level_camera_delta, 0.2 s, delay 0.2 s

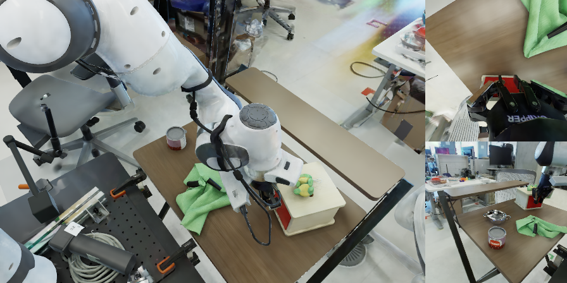R 147 734 436, 18 98 5, -31 1 95, 38. Camera 806, 0 75 66, 100 0 0

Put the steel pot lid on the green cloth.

R466476552497492507502
